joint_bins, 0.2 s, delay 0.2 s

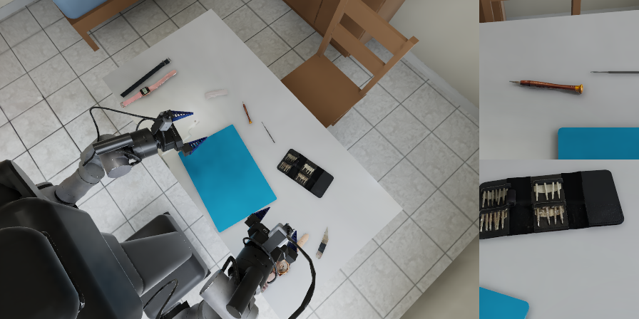R joints -12 -7 -6 -137 -15 86 -92, 445 -203 162, 81 16 -57, 17 -99 -3, 103. L joints 13 11 -1 -134 17 39 94, 431 216 147, 94 -15 -29, -16 -99 2, 103. Camera 355 -120 892, 15 20 -97, 78 -62 -1

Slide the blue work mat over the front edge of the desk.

87 115 133 154 130 175 154 255 128 128 128 128 128 128 128 255
